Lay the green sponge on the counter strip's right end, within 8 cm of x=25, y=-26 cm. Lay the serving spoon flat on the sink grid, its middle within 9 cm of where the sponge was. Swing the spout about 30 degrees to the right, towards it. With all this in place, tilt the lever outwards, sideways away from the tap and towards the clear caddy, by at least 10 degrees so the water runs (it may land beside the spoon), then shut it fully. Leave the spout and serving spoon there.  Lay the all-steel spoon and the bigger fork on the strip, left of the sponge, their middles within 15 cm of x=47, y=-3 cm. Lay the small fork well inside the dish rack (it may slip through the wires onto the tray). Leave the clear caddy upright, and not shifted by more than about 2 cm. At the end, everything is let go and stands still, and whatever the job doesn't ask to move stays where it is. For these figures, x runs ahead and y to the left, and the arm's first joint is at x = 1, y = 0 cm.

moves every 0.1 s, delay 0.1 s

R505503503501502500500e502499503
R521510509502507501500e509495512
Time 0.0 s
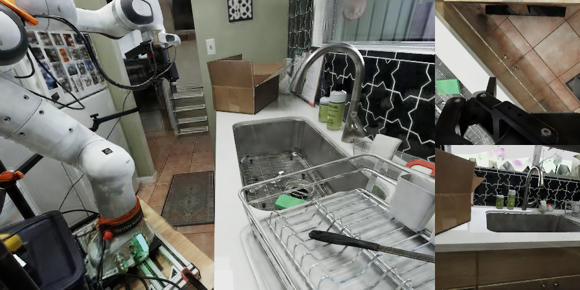C526 R448545453507598479426519565088e388490363

R546523517505515502500e520490525
R576539522507525504500e535486540
R604558522509535505500e552484552
R626576514510543506500e569486560
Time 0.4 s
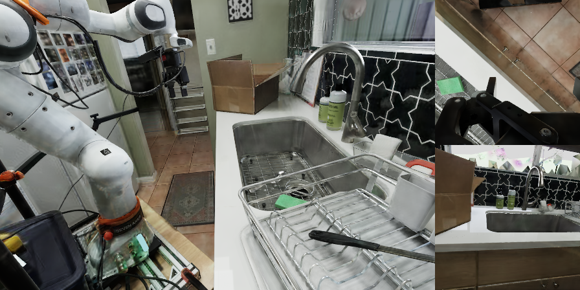C526 R462551457504599484436515576088e393488369

R594560509507533505500e556491546
R601569496507537505500e565497545
R611578481507544502500e573504541
R587556484506535501500e557505530
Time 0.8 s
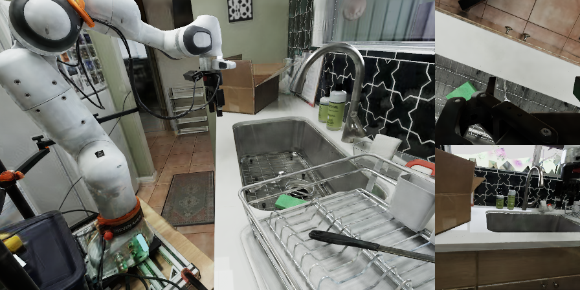C526 R491571458496600491464507593088e407485382

R598572463505539501500e569511529
R603584446504544499500e577518526
R579564457503535499500e560516519
R578575439501537499500e566522515
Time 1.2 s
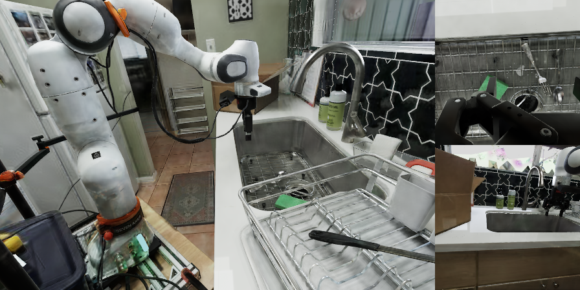C526 R524596444496600499509501600088e428487390

R573577430501538498500e567527509
R568578420500539497500e565530504
R556571423499534497500e558529501
R539551444499525498500e543524500
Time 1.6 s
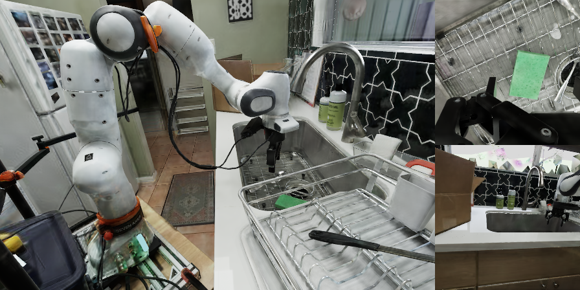C526 R544620420499600500544501590088e445494393

R524527474500515499500e526515501
R514507496501508499500
R509497506501504499500
R506494506
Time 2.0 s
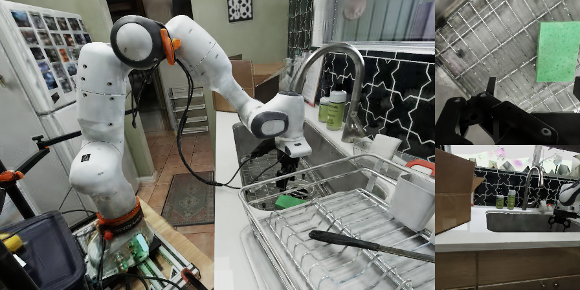C526 R551631409500600499558501582088e455499393

R504495505
R503496504
R502497503
R501498502
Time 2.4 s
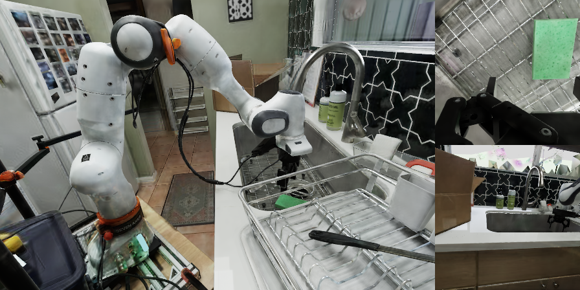C526 R552630410501600499559500581088e455499393

hold
hold
hold
hold
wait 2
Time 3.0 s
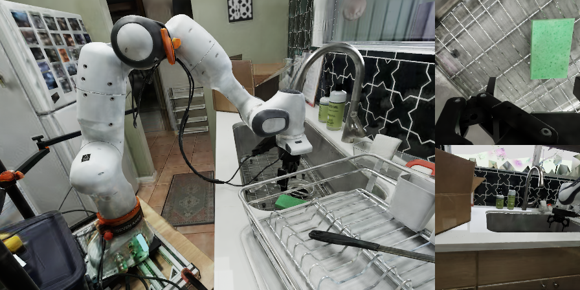C526 R552630411501600500559500581088e455499393

hold
hold
R505510507
R511521516500499500500
R516532523500498500500
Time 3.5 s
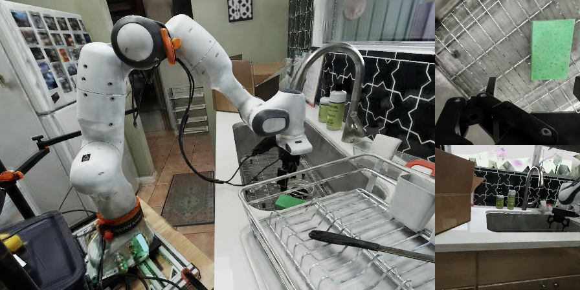C526 R552630411500600499559500581088e455499394

R520541527
R522541526
R521545523501499499500
R520547519
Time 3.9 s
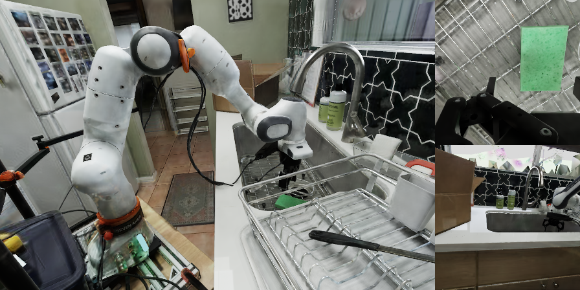C526 R555639418498600499558502582088e462505398

R518545515
R514542511
R511537508
R509530506
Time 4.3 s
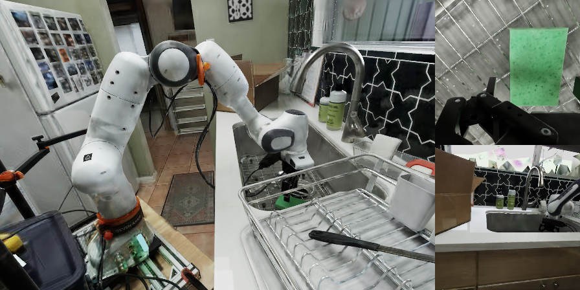C526 R558650421498600499557502582088e468512400

R508524505
R507517505
R506514505502499498500
R505513505502499498500
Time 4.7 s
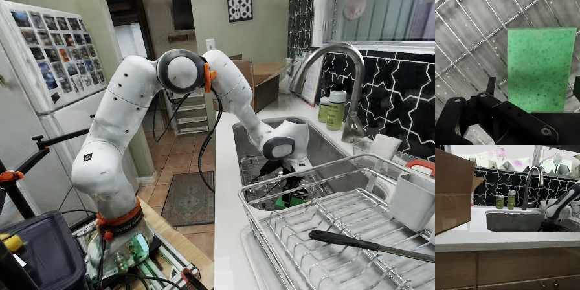C526 R558658421498600498557503582088e472517402

R505513505502499498500
R505513504502500497500
R505514504502500497500
R504513503
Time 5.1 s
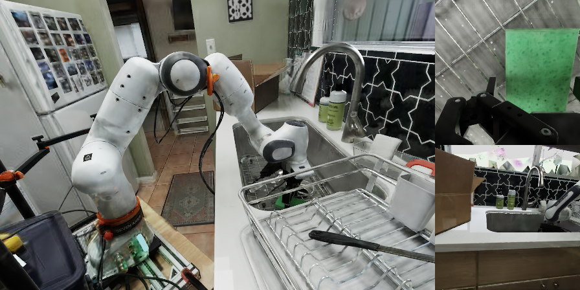C526 R559661421498600498557503582088e473519402

R504510503
R504507504
R504504504
R504503504
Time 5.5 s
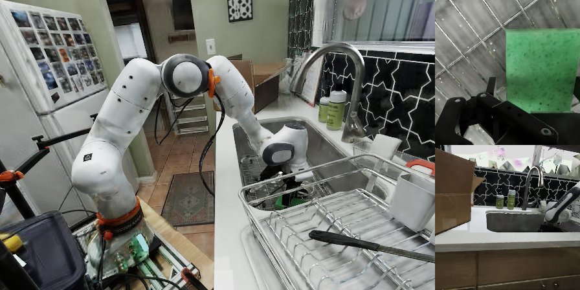C526 R559663421498600498557502582088e474520403

R504503504
R504503504
R503503503501499499460
R502503501501500500460
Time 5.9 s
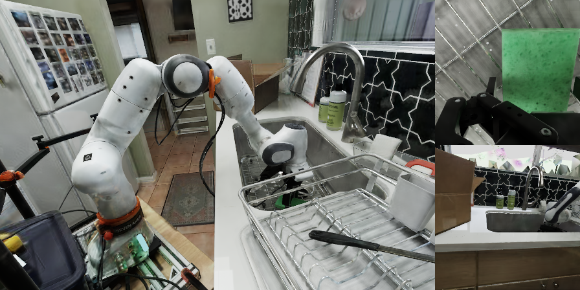C526 R559663422499600499557501582087e474520403

R501502500501500500460
R501501499500500500460
R501500499500499500460
R500501499500499500460
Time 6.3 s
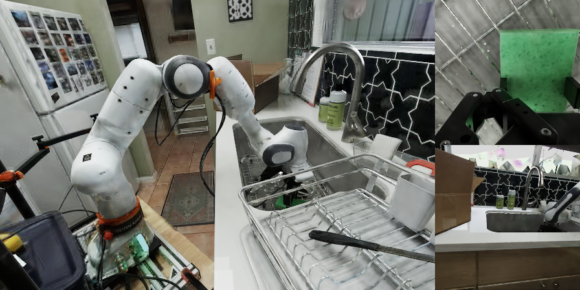C526 R560664423500600500557500582065e475521402

R500501499500499500460
R500501499500499500460
hold
hold
hold
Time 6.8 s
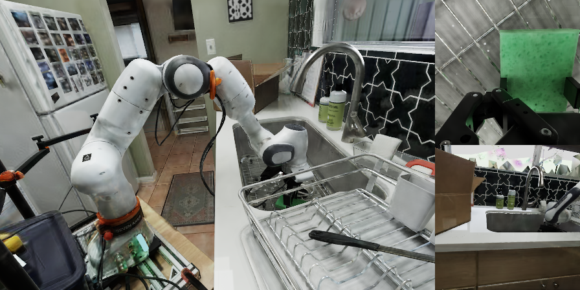C526 R560664423500600500557500582065e475521402

hold
hold
hold
hold
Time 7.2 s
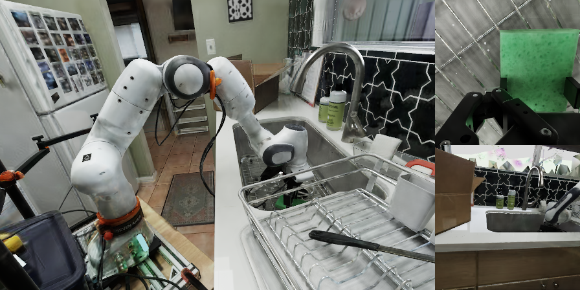C526 R560664423500600500557500582065e475520402

hold
R498483498
R496466496500502500490
R486445490500508500490
R474427484499514500490
R470437485499513502490
R458433482499516502490
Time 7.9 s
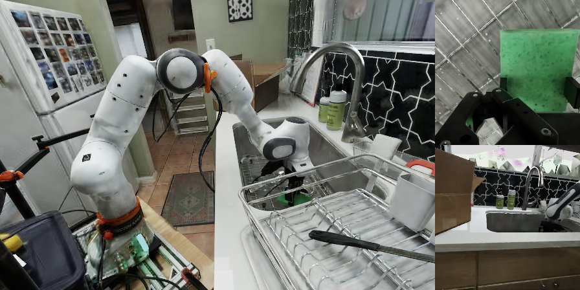C526 R561654420502600501561499579065e471515400

R451431480499519502490
R456447484499516502490
R451441482500517502490
R448437480500520502490
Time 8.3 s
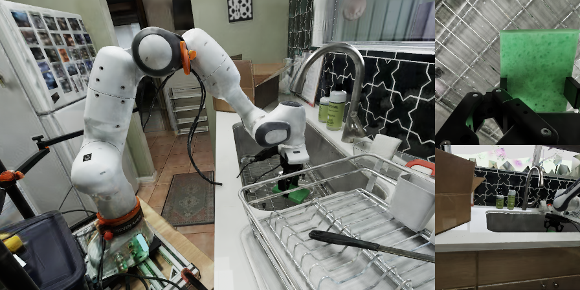C526 R556641415502600500571499571065e462505397

R442431475500522502490
R450444481499517502490
R447442480499517502490
R443442477500519502490
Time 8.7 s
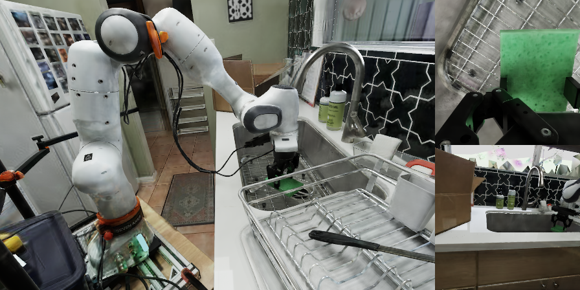C526 R547625409501600500582499558065e448495392

R437438473500522502490
R447451479500517501490
R443452477500517501490
R438453473500519501490
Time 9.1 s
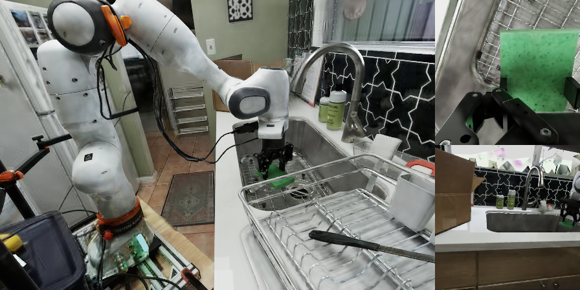C526 R535609401501600500591500542065e431488385

R437460470500520501490
R437465470500519500490
R438471471500517500490
R448480479500513500490
